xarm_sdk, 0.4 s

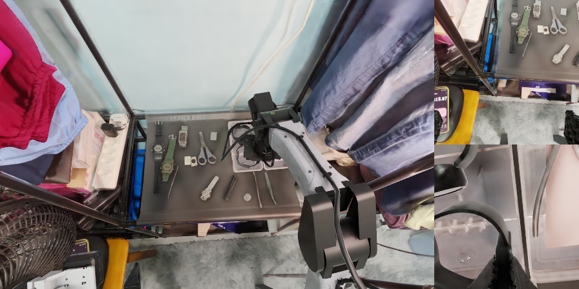R 425 -149 40, 10 -1 -99, -17 -99 -1, 9. L 149 185 300, 69 0 -73, 0 -100 0, 94. Camera 152 8 754, 41 -5 -91, -11 -99 0
right.set_servo_cartesian([425.0, -149.0, 39.5, -179.7, -6.0, -9.6])
right.set_gripper_position(85)
left.set_servo_cartesian([148.9, 185.5, 299.9, -179.8, -43.5, 0.1])
left.set_gripper_position(850)

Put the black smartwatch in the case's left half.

right.set_servo_cartesian([425.8, -146.8, 32.6, -180.3, -4.9, -9.5])
right.set_gripper_position(0)
left.set_servo_cartesian([149.0, 185.4, 300.1, -179.7, -43.5, 0.1])
